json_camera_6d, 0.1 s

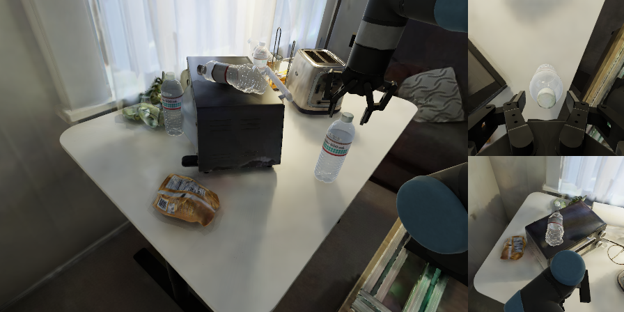R 263 -95 591, -6 78 62, 91 30 -28, 60. Camera 476, 6 -78 -62
{"arm": {"position": [0.263, -0.095, 0.591], "rotation": [0.407, -0.553, 0.727, 0.912, 0.297, -0.284], "gripper": 0.060}}

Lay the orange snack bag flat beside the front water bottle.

{"arm": {"position": [0.263, -0.110, 0.579], "rotation": [0.410, -0.552, 0.726, 0.910, 0.300, -0.286], "gripper": 0.060}}
